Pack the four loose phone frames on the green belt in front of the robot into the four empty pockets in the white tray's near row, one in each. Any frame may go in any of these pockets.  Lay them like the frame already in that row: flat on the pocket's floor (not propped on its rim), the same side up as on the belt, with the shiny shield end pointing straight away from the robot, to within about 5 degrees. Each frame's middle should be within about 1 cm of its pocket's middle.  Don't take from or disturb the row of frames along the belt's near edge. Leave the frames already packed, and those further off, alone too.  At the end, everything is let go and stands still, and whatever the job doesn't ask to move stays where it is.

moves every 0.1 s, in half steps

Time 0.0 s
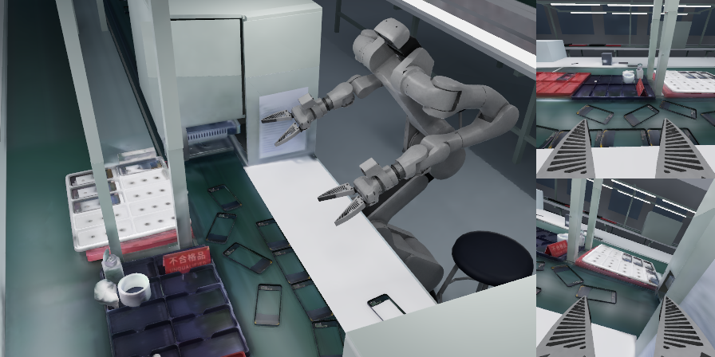C535 R498766716411535470459468585119e654715765 L545770594413539469466498594119e698714646

L489508502502506494460
L476516506503510491460
L444526513505522481460
L421538518507530470460
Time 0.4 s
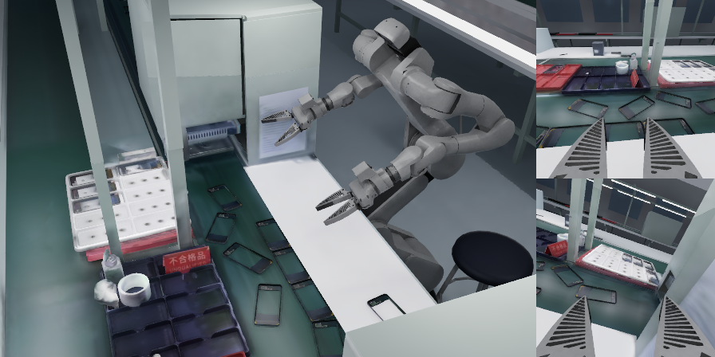C535 R498766716411535470459468585119e654715765 L541776595416549478474498597054e692725636

L392546522506542462460e306708292
L372554523502552460482e275638208
L401532508500538466500e312548211
L398538488489540455500e275448179
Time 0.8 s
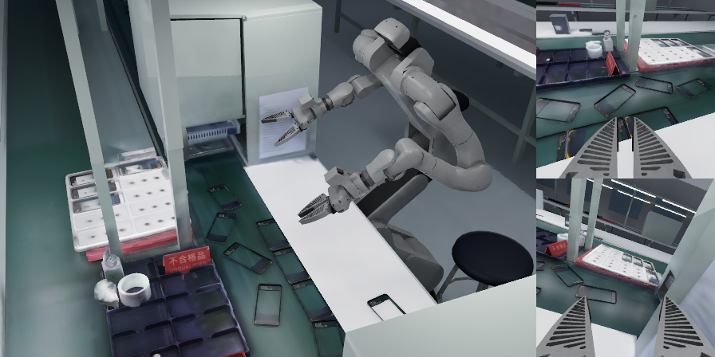C535 R498766716411535470459468585119e654715765 L525784603422563500494493600024e667745604

L385556494487552444500e220372178
L366574489478562432500e150318195
L353578454468566424500e097260239
L344578409454564421500e069216316
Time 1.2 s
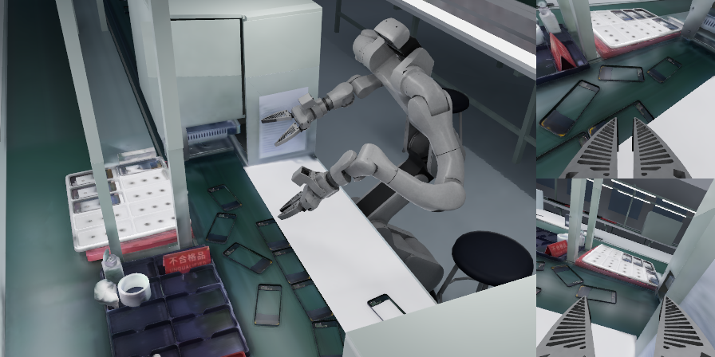C535 R498766716411535470459468585119e654715765 L508795623439576524525490596024e632738575

L333582375445562418500e052182404
L334582349438556420500e061172484
L328578320428554423500e070162568
L338556287426544434500e127180604
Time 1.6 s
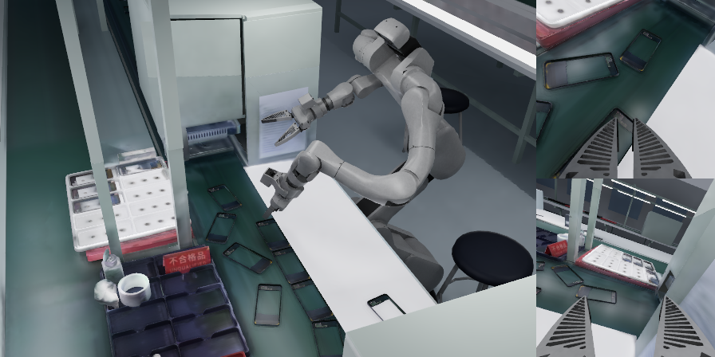C535 R498766716411535470459468585119e654715765 L497809639468587537550483585024e592723568

L347530256421536448500e187204634
L361496234425522466500e266246621
L374464239432512481500e342300600
L500500500500500500500
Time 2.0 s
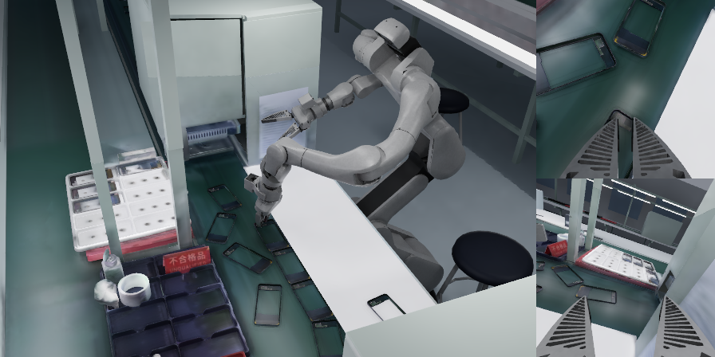C535 R498766716411535470459468585119e654715765 L493816637486594532558482579022e568705574

L500500500500500500500
L513512499498504493500
L501502496
L508498496
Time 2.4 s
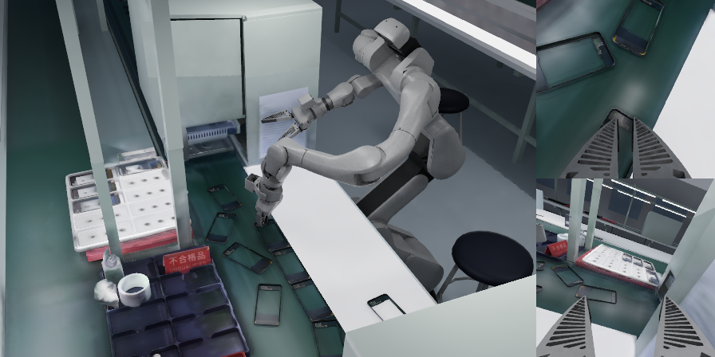C535 R498766716411535470459468585119e654715765 L495817637488594532559481579022e569706574

L504494495e504498495
L503496497
L504502500
L504502501
L502502501
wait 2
L500492500
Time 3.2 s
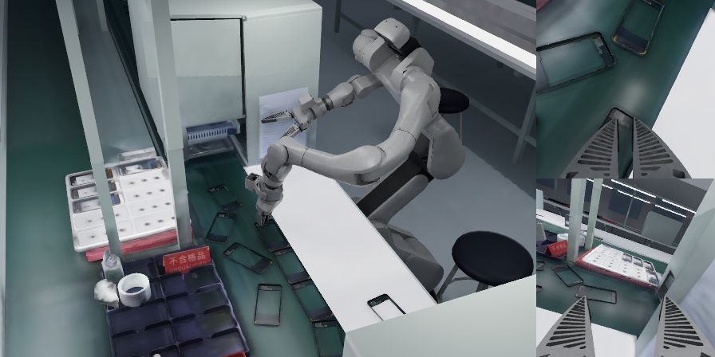C535 R498766716411535470459468585119e654715765 L495816637488594532559481579022e569705574

L500482500
L498462495
L494448487499500502500e502454484
L479452458497498508500e506440477
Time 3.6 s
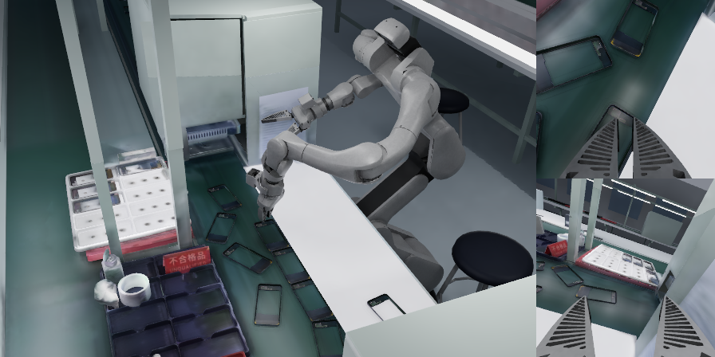C535 R498766716411535470459468585119e654715765 L496810635488594532559481579022e569701572

L454454428495498513500
L442474398494498515500
L437496377494498517500
L433506363494496517500
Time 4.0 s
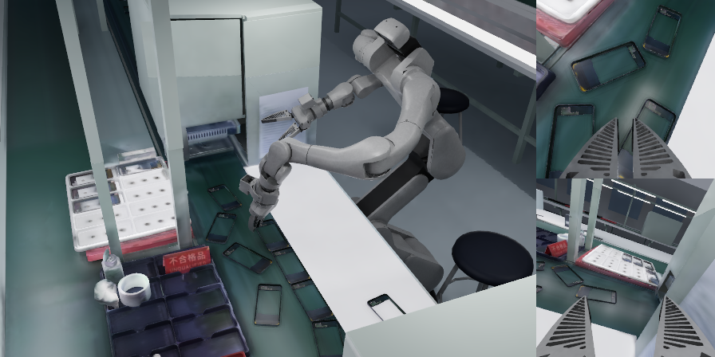C535 R498766716411535470459468585119e654715765 L486808615479594528560490579022e572693568

L431506362493496519500
L439506377494498517500
L448506391495498513500
L462504424497498509500
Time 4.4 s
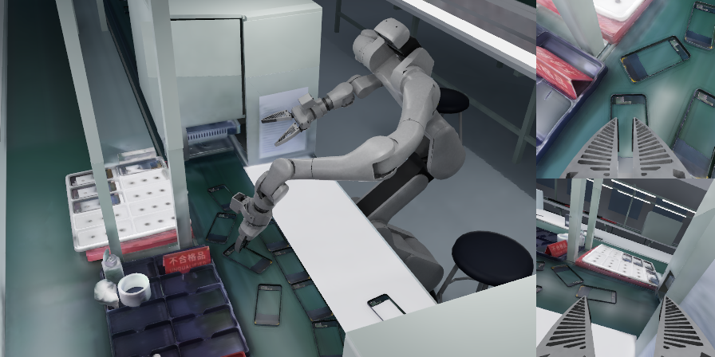C535 R498766716411535470459468585119e654715765 L475810592469592524559499581022e574692566

L474502450497500508500
L487500478
L494498493
hold
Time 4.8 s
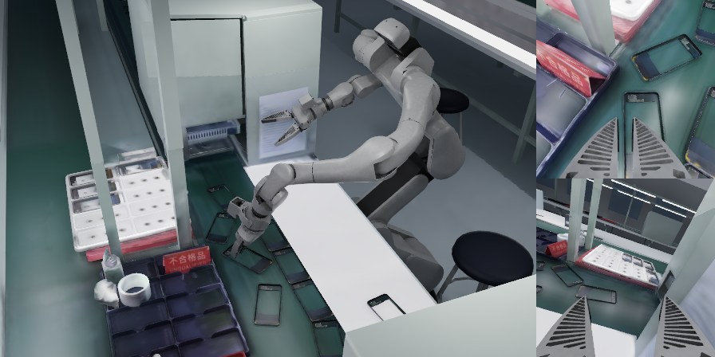C535 R498766716411535470459468585119e654715765 L473810588467592523559501581022e574692566

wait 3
L497510497
L495522496500498500500
L498532499
L499534502500498500500
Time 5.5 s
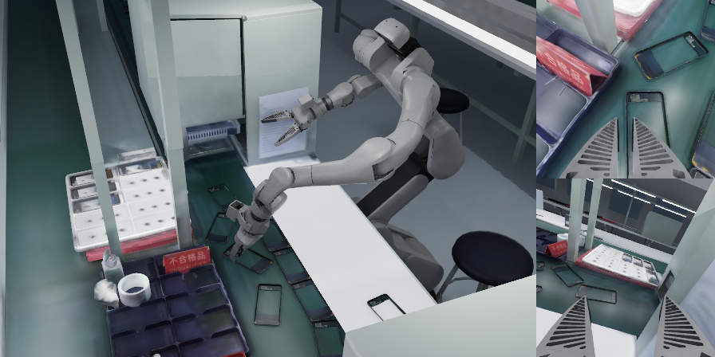C535 R498766716411535470459468585119e654715765 L472814587467591523558501581022e573694567

L500528500
L502520501
L500512500
L500510500
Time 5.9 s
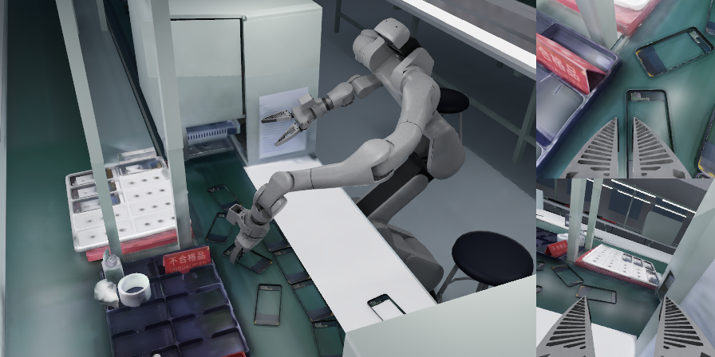C535 R498766716411535470459468585119e654715765 L471817587467591523558501581023e572695568

L502506501500500500477
L502506501500500500477
L502504501500500500495
hold
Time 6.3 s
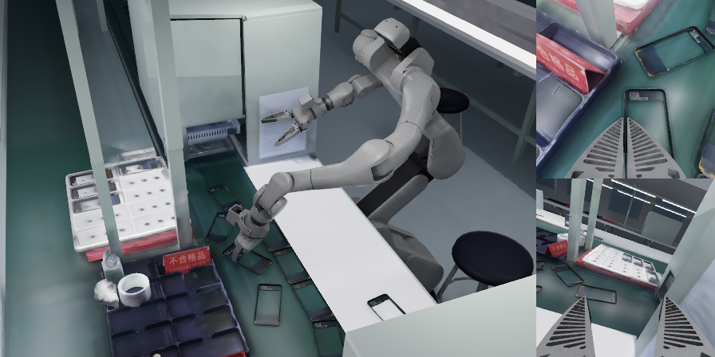C535 R498766716411535470459468585119e654715765 L472817587466591523558501581002e572695568

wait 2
L501496498
L501488498
L505474493500498500498
L508462490500496500498
L523460466502488501498
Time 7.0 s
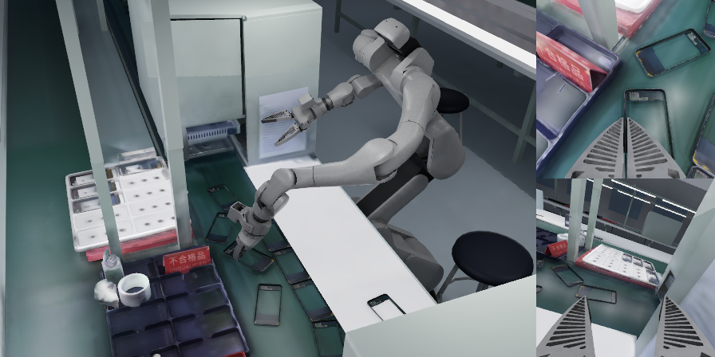C535 R498766716411535470459468585119e654715765 L473813585466591522557501582002e576693566

L542464445502480501498
L557480425501476498498
L565494422501476498498
L552502438501480498498e560510477
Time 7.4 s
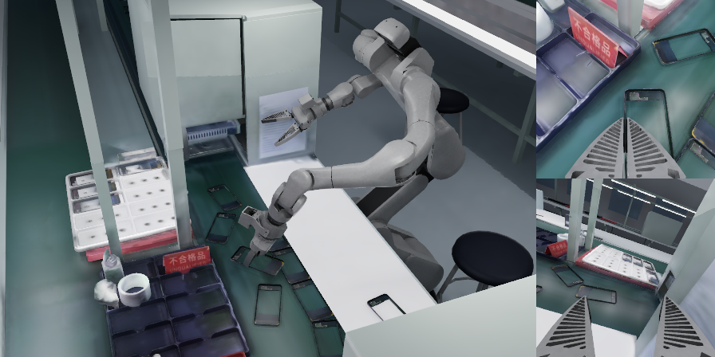C535 R498766716411535470459468585119e654715765 L482808572462591517543501590002e587691559

L539504459501486498498e542512485
L530514483500494496498
L512506496
L499498504
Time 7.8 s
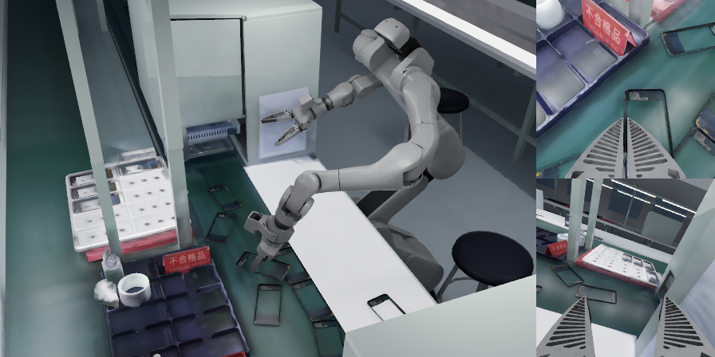C535 R498766716411535470459468585119e654715765 L487809568463592515540501592002e592692558

L499496504
L499496502
L499496502
L499498504
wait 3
L508498490499498502498
L516500480500494500498
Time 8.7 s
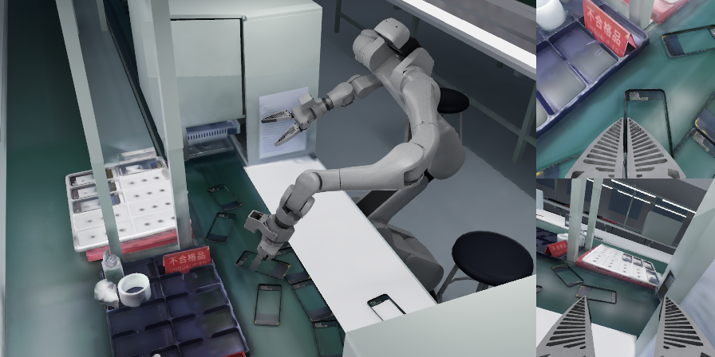C535 R498766716411535470459468585119e654715765 L487808567462591515539501592002e593692557

L536504456500486500498
L551504438500480500498
L563508427501478498498
L563508427501478498498
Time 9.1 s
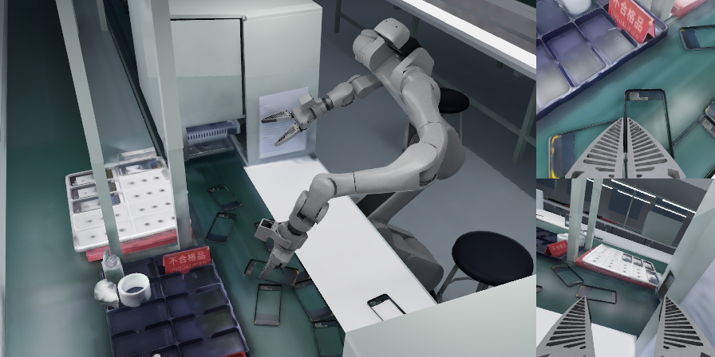C535 R498766716411535470459468585119e654715765 L496808556460591510526500597002e601691555

L546506444498484499498
L531504462498490499498
L516502485
L507502494e508508501
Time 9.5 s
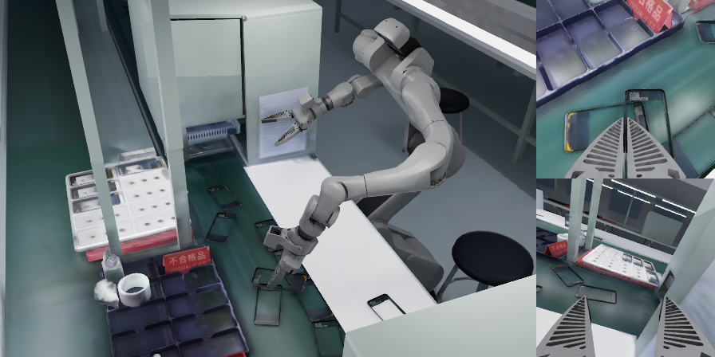C535 R498766716411535470459468585119e654715765 L500808550460591507520501598002e606690554

Le504510500
L512514502
L508510501
L503504499
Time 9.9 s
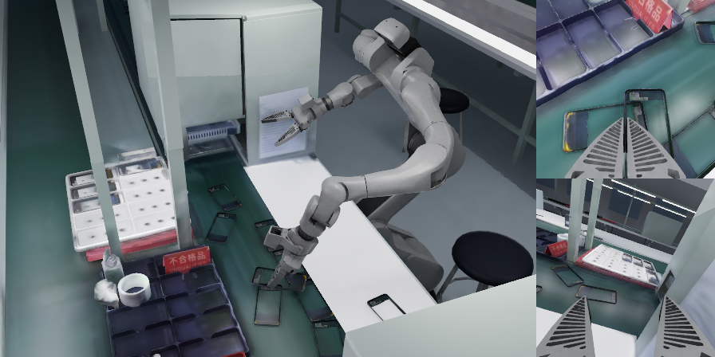C535 R498766716411535470459468585119e654715765 L501809550460591507519501598002e607691554

hold
hold
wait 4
L496500505500496500498
L494500511500492500498
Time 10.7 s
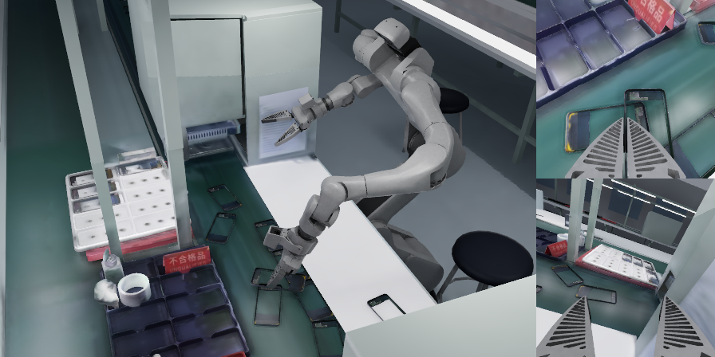C535 R498766716411535470459468585119e654715765 L500809550460591506518502598002e607691554

L489504530503482499498
L484506539503474499498
L481508551501468498498
L481510559501464498498
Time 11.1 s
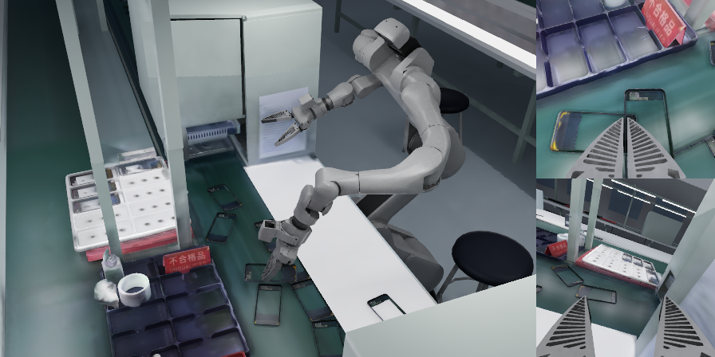C535 R498766716411535470459468585119e654715765 L496808557459591498497501600002e604695555

L481512563501462498498
L475512561501462498498
L471510562501462498498e465554519
L468506563502462501498e460552522
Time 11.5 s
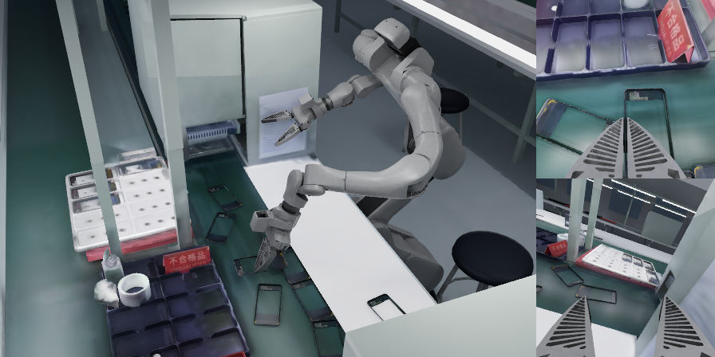C535 R498766716411535470459468585119e654715765 L490809567462591485468502595002e597702558

L476514570504462500498
L473508567502462501498
L458488557499460504498e381384529
L437462539497452508498e356354556
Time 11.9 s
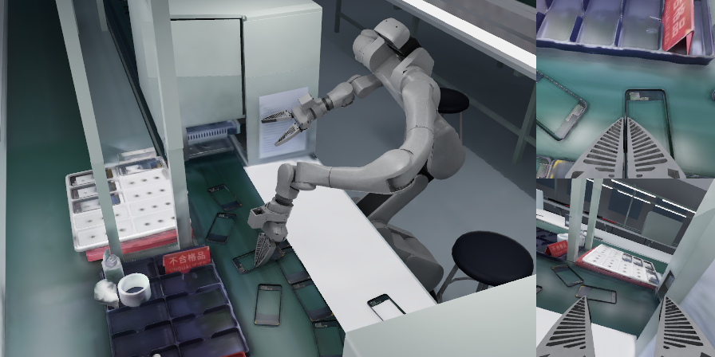C535 R498766716411535470459468585119e654715765 L490817582469593481451501587002e585700561

L500500500500500500498
L500500500500500500497
L519514490
L513506488
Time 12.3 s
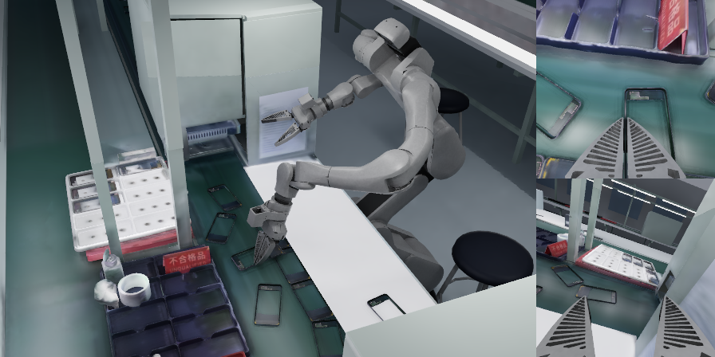C535 R498766716411535470459468585119e654715765 L490816583469593482451500587002e585700561

L505502491
L503500497
hold
L500482500506500502498
L499464502511500506498
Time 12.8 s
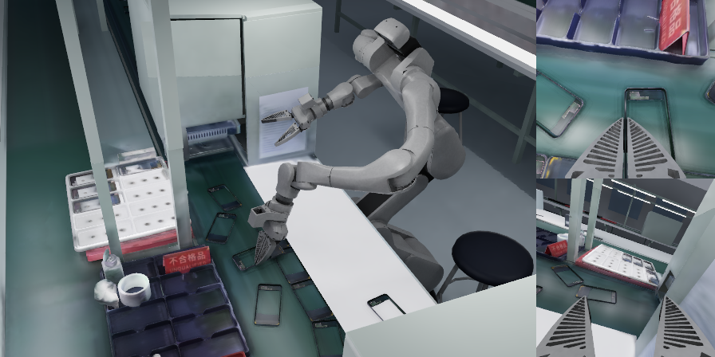C535 R498766716411535470459468585119e654715765 L490814583468593485451497587002e587699560

L497452503512498509498
L496452505514498507498
L491460507509492505498e507468492
L487470506501486503498e485474501
